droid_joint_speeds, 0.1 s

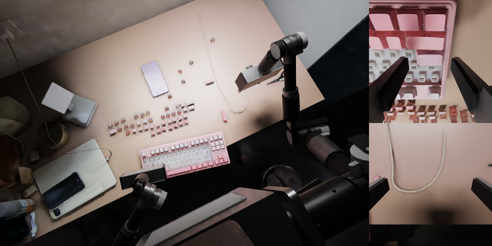R joints 120 -74 -84 -105 16 135 -2, 399 -413 119, 3 0 -100, 0 -100 0, 82. L joints -79 -102 160 -121 29 118 140, 271 99 55, 21 -4 -98, 21 98 0, 40. Camera 178 -16 1042, 20 -10 -97, -42 -91 0

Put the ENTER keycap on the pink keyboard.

[0.00, 0.00, 0.00, 0.00, 0.00, 0.00, 0.00, 0.00, 0.00, 0.00, 0.00, -0.01, 0.00, 0.01, 0.00, 0.52]
